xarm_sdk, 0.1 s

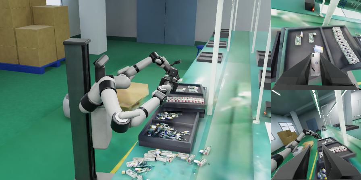R 434 100 348, 11 97 19, 95 -5 -31, 34. L 490 543 204, 71 -33 -63, -28 -94 18, 23. Base. Camera 432 -1569 875, -12 93 -34, 99 12 0
right.set_servo_cartesian([434.3, 99.8, 348.5, -57.8, -68.6, -37.0])
right.set_gripper_position(323)
left.set_servo_cartesian([490.5, 543.0, 203.8, 164.0, -49.1, -4.0])
left.set_gripper_position(216)
base.move(0.0, 0.0, 0.0)

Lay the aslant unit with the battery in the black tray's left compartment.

right.set_servo_cartesian([434.5, 99.4, 349.0, -58.1, -68.8, -36.7])
right.set_gripper_position(327)
left.set_servo_cartesian([494.8, 564.6, 195.3, 170.8, -46.4, -6.0])
left.set_gripper_position(119)
